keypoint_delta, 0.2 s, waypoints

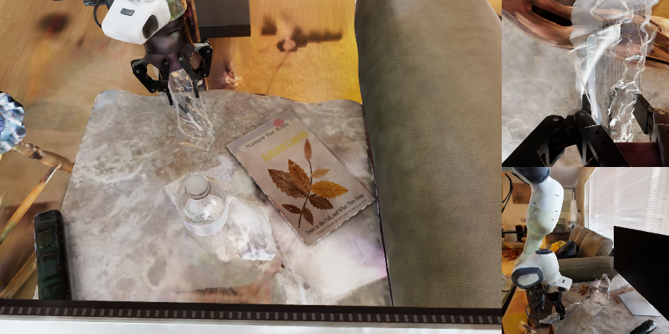R -125 538 435, 7 99 -14, 94 -2 35, 46. Camera 575, 0 89 46, 100 0 0

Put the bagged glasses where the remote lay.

R497503496532499512458501482
